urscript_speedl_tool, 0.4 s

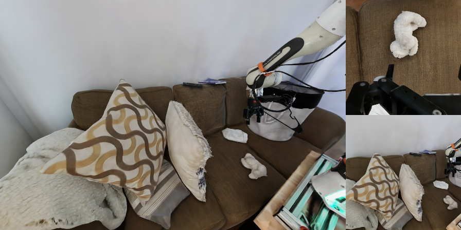R 547 465 631, 13 89 -43, -94 -3 -34, 89. Camera 791, 3 56 83, 100 -6 0

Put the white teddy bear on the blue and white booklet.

speedl(in_tool([-0.002, -0.058, 0.309, -0.18, 0.36, 0.03]), a=5)
rq_move(0)
